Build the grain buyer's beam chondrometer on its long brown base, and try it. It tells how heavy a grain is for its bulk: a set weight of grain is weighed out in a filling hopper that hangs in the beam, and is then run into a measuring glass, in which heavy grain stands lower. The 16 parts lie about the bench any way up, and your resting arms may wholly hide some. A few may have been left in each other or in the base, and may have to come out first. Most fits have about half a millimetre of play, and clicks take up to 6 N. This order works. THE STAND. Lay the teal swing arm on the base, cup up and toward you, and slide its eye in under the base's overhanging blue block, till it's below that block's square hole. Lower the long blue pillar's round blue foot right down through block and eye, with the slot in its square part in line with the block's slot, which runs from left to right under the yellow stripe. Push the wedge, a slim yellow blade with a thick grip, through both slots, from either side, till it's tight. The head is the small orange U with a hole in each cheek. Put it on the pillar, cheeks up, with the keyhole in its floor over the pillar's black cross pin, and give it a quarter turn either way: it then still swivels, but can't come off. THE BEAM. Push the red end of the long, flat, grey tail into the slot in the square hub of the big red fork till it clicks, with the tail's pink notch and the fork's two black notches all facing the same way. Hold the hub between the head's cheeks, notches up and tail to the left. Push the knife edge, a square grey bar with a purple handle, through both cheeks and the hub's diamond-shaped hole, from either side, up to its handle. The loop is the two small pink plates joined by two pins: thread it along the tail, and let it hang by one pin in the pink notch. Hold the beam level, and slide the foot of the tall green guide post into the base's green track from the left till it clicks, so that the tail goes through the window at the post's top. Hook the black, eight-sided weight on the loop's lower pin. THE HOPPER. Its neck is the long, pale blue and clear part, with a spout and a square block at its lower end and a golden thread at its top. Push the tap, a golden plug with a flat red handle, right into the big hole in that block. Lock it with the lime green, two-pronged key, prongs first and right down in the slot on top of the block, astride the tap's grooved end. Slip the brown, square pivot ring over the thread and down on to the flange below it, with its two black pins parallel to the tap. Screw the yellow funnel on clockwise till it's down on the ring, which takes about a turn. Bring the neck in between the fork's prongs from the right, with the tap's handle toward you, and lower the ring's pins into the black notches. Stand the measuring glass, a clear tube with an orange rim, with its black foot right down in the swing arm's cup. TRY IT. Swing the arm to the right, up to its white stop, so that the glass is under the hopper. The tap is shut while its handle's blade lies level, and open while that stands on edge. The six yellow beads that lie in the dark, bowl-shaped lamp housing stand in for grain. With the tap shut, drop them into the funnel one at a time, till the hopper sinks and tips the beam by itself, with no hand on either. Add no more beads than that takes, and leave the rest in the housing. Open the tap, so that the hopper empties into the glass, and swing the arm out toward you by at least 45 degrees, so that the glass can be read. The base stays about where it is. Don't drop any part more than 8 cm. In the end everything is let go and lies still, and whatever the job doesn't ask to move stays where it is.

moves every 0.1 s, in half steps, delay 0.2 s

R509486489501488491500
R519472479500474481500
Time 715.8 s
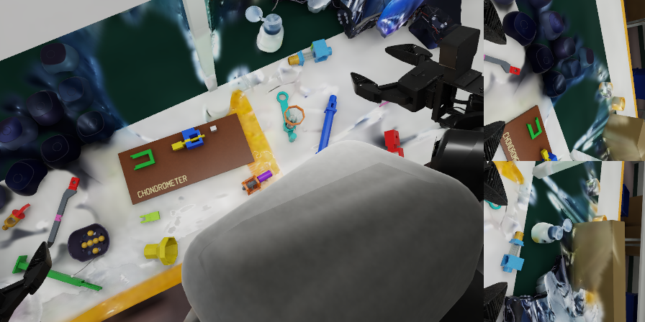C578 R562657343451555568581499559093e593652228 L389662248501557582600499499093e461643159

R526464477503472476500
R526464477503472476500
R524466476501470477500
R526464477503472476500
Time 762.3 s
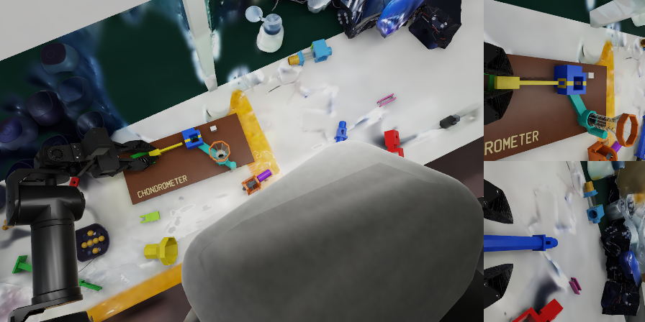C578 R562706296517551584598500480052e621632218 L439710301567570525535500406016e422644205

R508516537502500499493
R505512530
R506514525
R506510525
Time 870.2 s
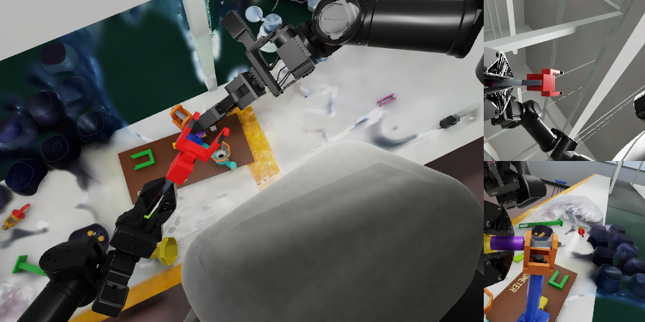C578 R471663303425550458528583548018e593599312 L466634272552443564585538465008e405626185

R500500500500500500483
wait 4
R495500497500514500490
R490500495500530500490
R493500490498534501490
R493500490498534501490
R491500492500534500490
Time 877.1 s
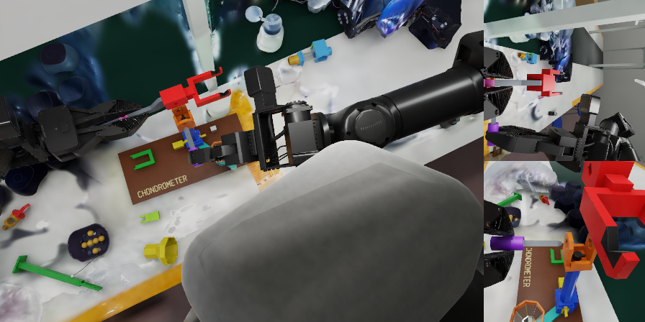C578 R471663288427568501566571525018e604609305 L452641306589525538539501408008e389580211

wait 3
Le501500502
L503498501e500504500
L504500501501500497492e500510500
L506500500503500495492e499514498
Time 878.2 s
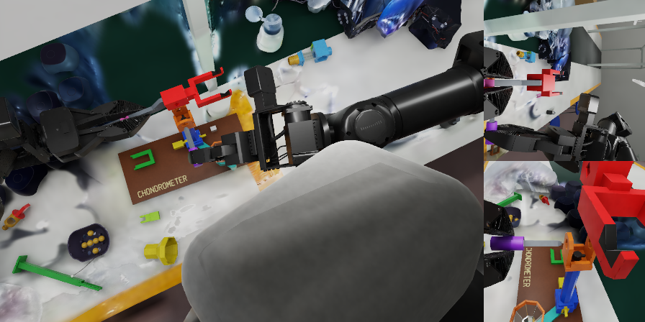C578 R471663288427568501566571525018e604609305 L452641305590522538539499408008e389581211

L495500504501494491492e500528485
L490502503503492491492e500528481
L488504502501490489492e502530479
L482504502501488489492e500528475
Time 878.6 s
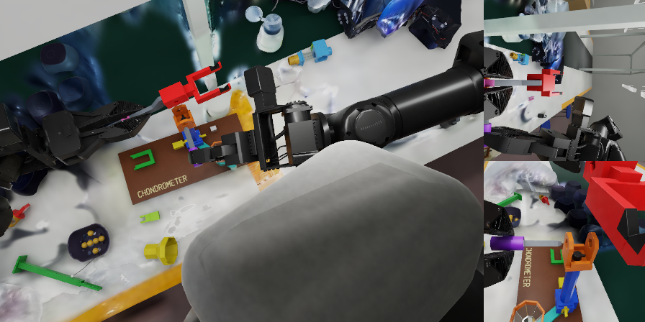C578 R471663288427568501566571525018e604609305 L452641306590516542542498409008e389586208

L475504500501486491492e502526472
L468506498502486493492e502524468
L463506495502486493492e504522465
L456506493501484496492e503516463
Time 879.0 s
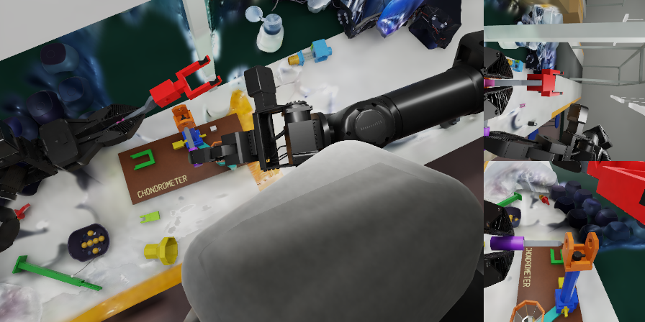C578 R471663288427568501566571525018e604609305 L450641306587510548548496413008e389591204

L448508489499484496492e504510461
L444510489499484498492e504506461
L441510485498482501492e504500461
L437510480499482503492e504494459
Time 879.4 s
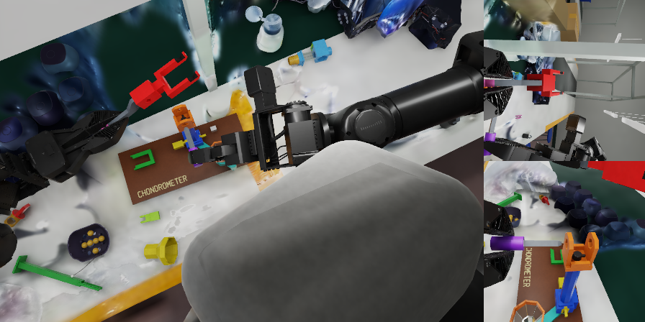C578 R471663288427568501566571525018e604609305 L440643304582506557558494419008e390594196

L436508478497484505492e504488461
L436510478496486508492e504484465
L434506477497486509492e503478470
L438504476495488512492e502472474
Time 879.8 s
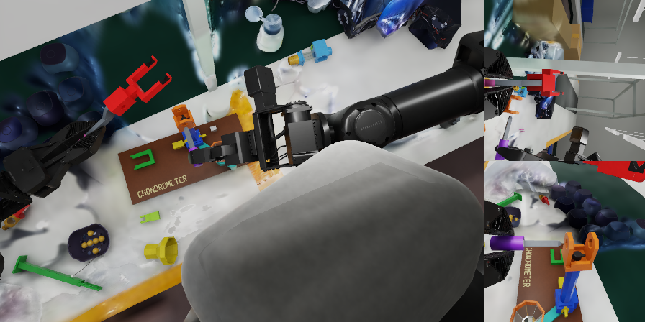C578 R471663288427568501566571525018e604609305 L430644300575507565566494425008e391594189

L443504478494490514492e502468479
L450500482494494514492e500466487
L457498484496496514492e499464498
L465498488496500514492e496460508
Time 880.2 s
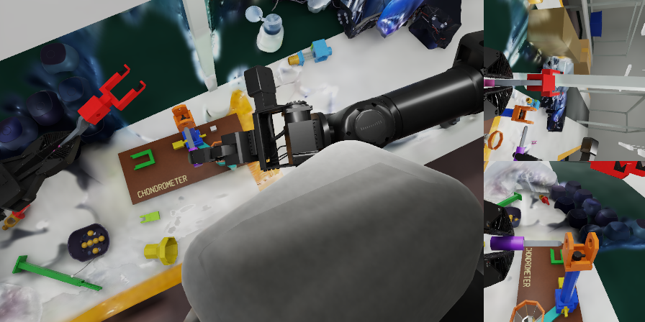C578 R471663288427568501566571525018e604609305 L417645295569516571572498431008e391587184

L472500492494502514492e497458516
L482500497494504514492e496458520
L493498504494508514492e495464525
L503500510494510513492e495470529
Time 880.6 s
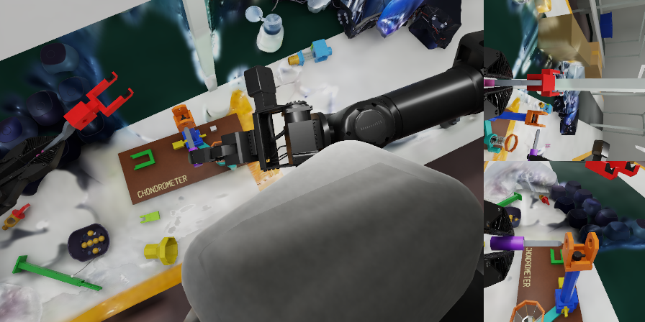C578 R471663288427568501566571525018e604609305 L411645293567525570572502430008e391580184

L515502514495512510492e496474535
L524506515497514509492e496480539
L533508519496514508492e496486541
L540508521497514505492e497490543
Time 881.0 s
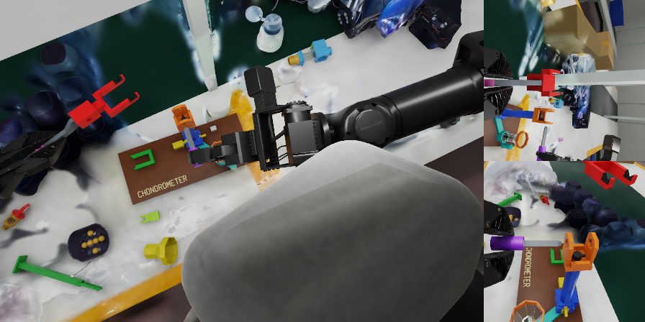C578 R471663288427568501566571525018e604609305 L412645295570532564566505425008e390575191

L547510521499516503492e496496547
L553512521498516501492e496502547
L557512522497516499492e498506547
L559512521499516496492e499510544
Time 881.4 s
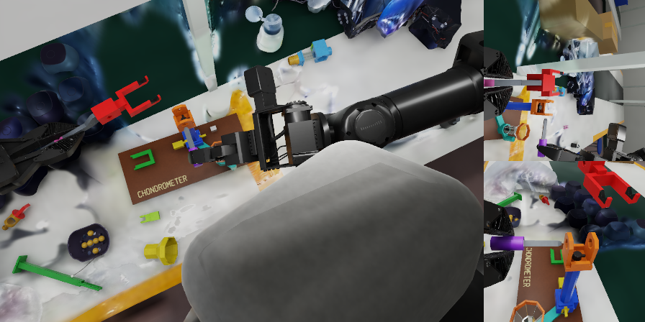C578 R471663288427568501566571525018e604609305 L421646298575535556558506418008e389573199

L560514518499514496492e501516542
L559514515501512496492e501516537
L559512513500512494492e501518535
L558510511500512494492e502520533
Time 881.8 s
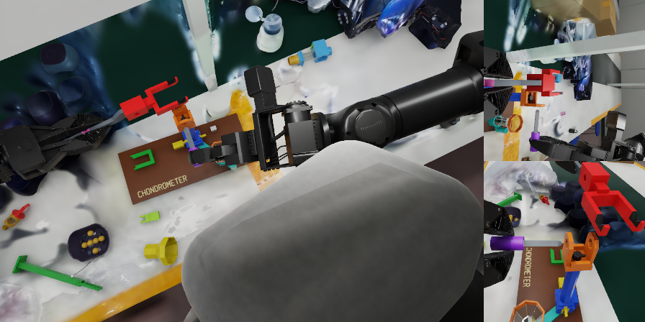C578 R471663288427568501566571525018e604609305 L433648302581534547549504413008e389575208

L552508511500510494492e503520528
L547508508500508494492e503520524
L540506506500508494492e503520522
L533504506500506494492e504516518
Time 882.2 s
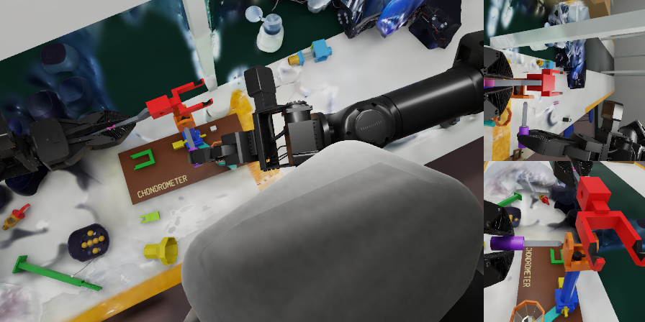C578 R471663288427568501566571525018e604609305 L444650304586530541542502409008e389579214

L527502506501504496492e502514514
L520502504e501510510
L511502503e502506506
L506502500e501504504
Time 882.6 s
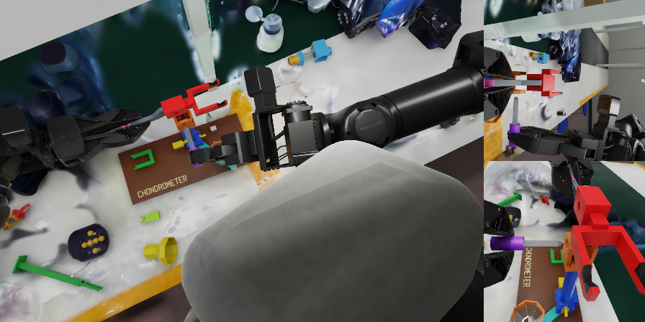C578 R471663288427568501566571525018e604609305 L450651305589526538539500408008e390582217

hold
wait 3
L501510502e502508512
L501528502e504518520
L498534501e504522520
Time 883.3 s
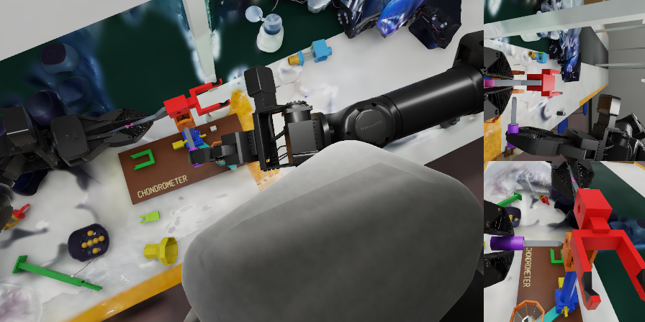C578 R471663288427568501566571525018e604609305 L451651305589526537539500408008e390582217

L497522499e504514511
L498506501
hold
hold
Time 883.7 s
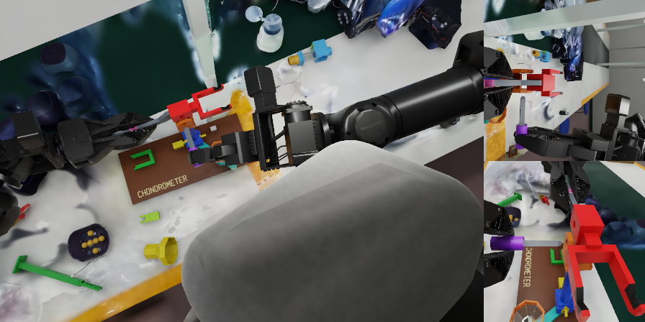C578 R471663288427568501566571525018e604609305 L452656305589526537538500408008e390584220

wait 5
L498502501499500498492
L498506501
L499510498501500497492
L498506501
L498506501
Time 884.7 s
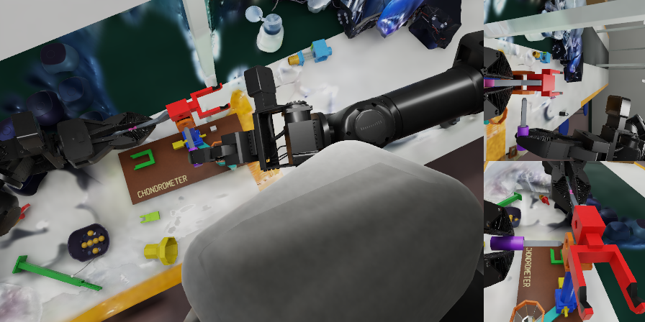C578 R471663288427568501566571525018e604609305 L451657305589526538539500408008e391585220

hold
hold
hold
L501498497
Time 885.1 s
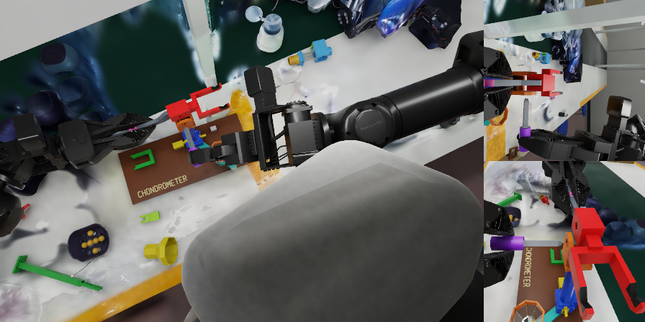C578 R471663288427568501566571525018e604609305 L451658305589525538539500408008e391586221

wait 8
L501500497
hold
hold
hold
hold
hold
hold
L499500503
hold
hold
hold
hold
hold
hold
hold
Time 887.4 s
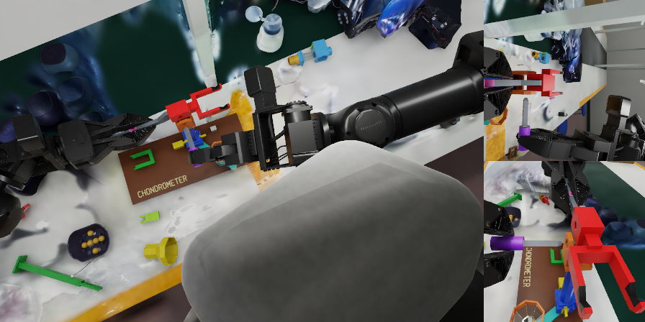C578 R471663288427568501566571525018e604609305 L451657305589525538539500408008e391586221

L502504499
L502506499
L500508500
L498508501
L500506500
hold
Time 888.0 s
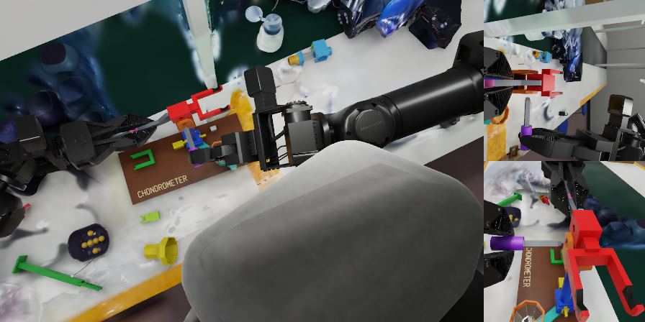C578 R471663288427568501566571525018e604609305 L451659305589525538539500408008e391587221

hold
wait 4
L501504502
L501508502
L498510501
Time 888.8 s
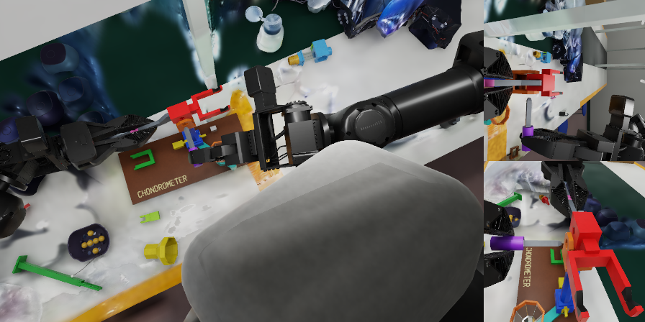C578 R471663288427568501566571525018e604609305 L451659305589525538539500408008e391587222

L498510501
L500508500
L501508502
L499508503
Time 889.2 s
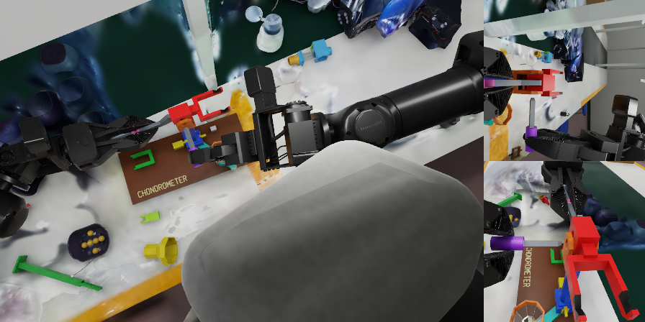C578 R471663288427568501566571525018e604609305 L451661305589525538539500408008e392588223

L499508503
L500508500
L500508500
L498508501
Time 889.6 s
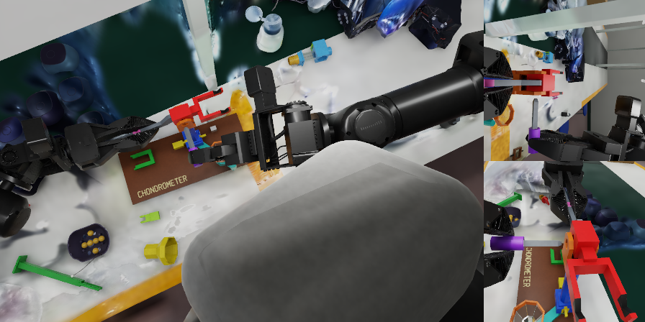C578 R471663288427568501566571525018e604609305 L451663305589525538539500408008e392590224

L499508503500502500492
L500508500
L500508500
L500504500
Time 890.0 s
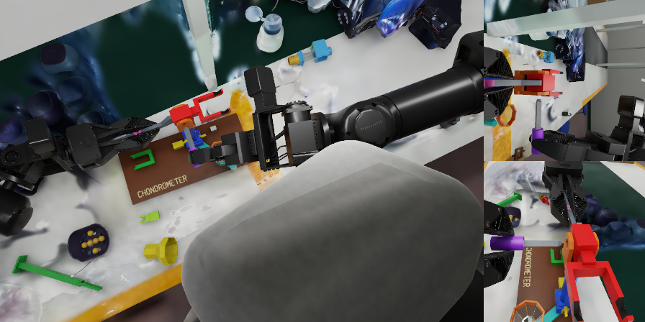C578 R471663288427568501566571525018e604609305 L451664305589525537538500408008e392591225

hold
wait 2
R499500504
R499500509
R497498511500498500490
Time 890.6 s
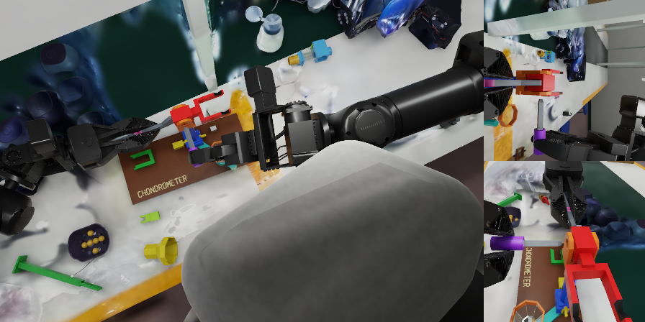C578 R471663288427568500566571525018e604609305 L451665306590525537538500408008e393591225

R497498511
R496500514
R496500514
R497500509
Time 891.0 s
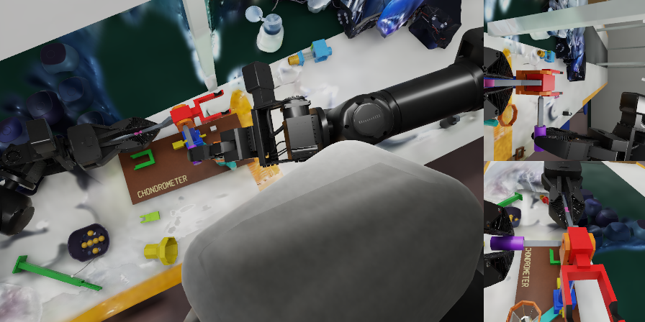C578 R471663289427568499566571526018e603608305 L451665305590525537538500408008e393591225

R497498505
hold
hold
hold
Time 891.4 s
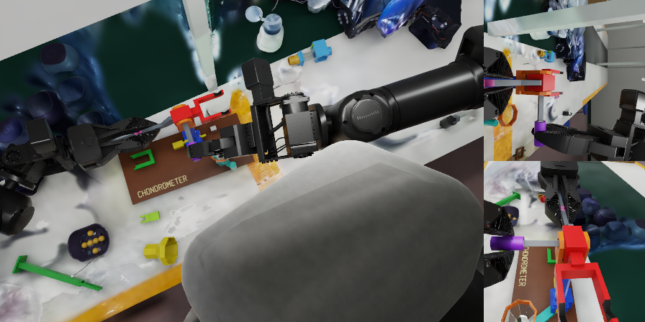C578 R470663291427568500566571525018e603608305 L451665305590525537538500408008e393591225

R496500506
R493500511
R494498513
R495498512
R497498509
R495498512
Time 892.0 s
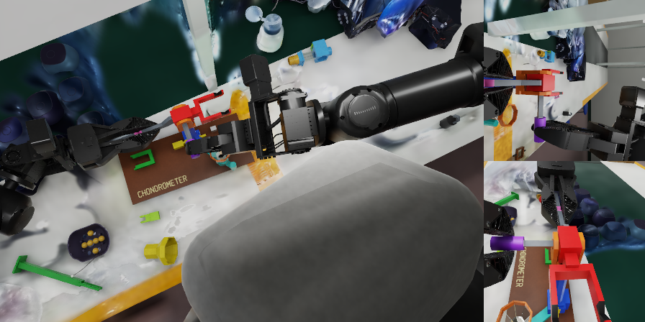C578 R469663293427568499566571525018e602607306 L451665306590525537538500408008e393591225

R494498513
R495500510
R497500505
hold
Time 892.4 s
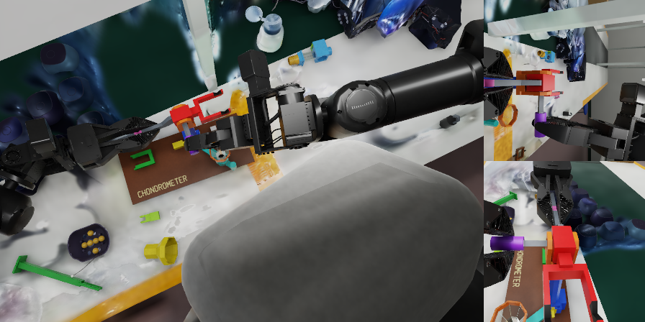C578 R469663295427568500566571525018e602607306 L451665306589525537538500408008e393591225

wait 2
R497498505
R495498510
R494500514
R495500512
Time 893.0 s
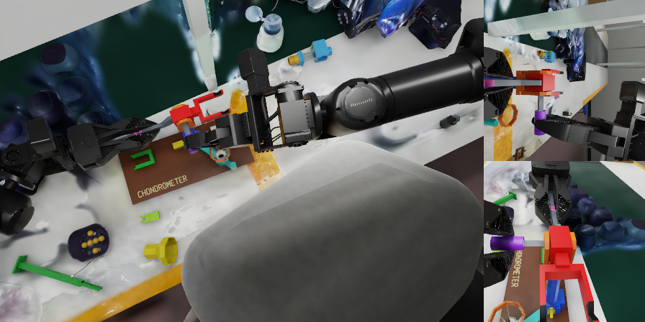C578 R468663296427568500566571525018e602607306 L451665306590525537538500408008e393591225

R497498509
R497498509
R495500512
R497500509
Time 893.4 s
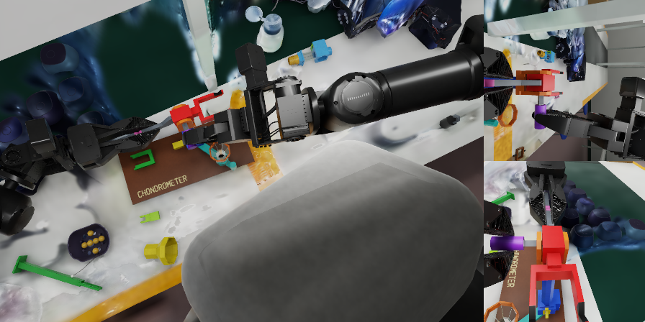C578 R468663298427568500566571525018e601606307 L451665306590525537538500408008e393591225

R497500505
hold
hold
hold
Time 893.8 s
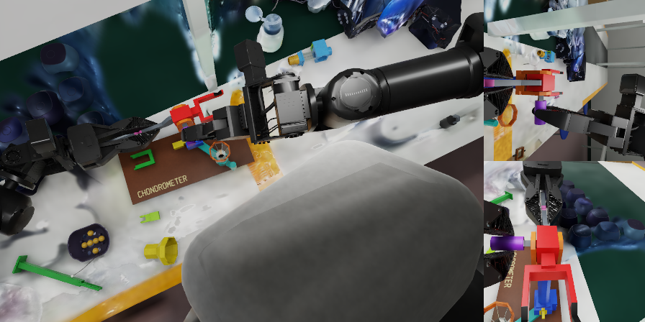C578 R467663299427568500566571525018e601606307 L451665306590525537538500408008e393591225

R499500504
R497500509
R495500512
R495500512
R498500507
R499498504
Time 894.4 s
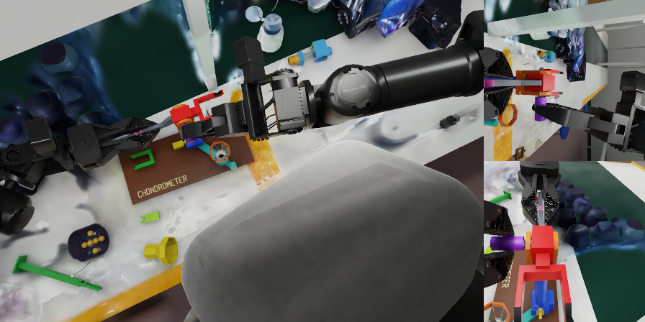C578 R466663301427568500566571525018e600606308 L451665306590525537538500408008e393591225

hold
hold
hold
R501500502500500500514
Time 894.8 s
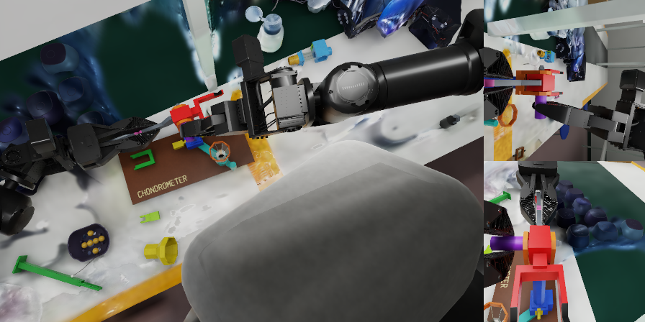C578 R466663302427568499566571525018e600606308 L451665306590525537538500408008e393591225

R501500502500500500514
R501500502500502500512
R500502500499502498505
hold
hold
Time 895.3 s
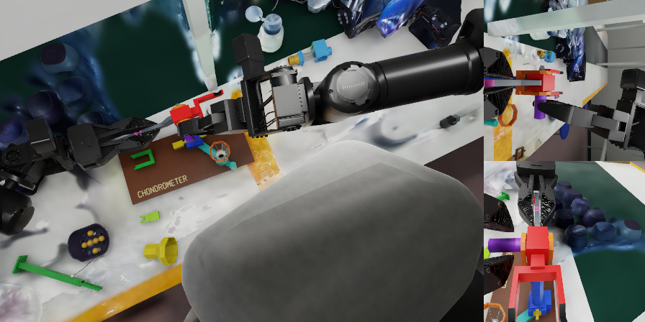C578 R466662302426568500566571525029e600605308 L451665306590525537538500408008e393591225

hold
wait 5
L500504500501500497492
L500506500502500493492
L499508498503500491492
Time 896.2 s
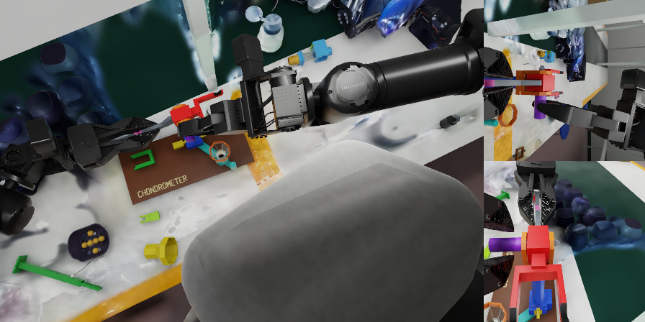C578 R466663302427568500566571525030e599606308 L451665306590525537538500408008e393591225

L500510500503500491492
L500508500
hold
hold
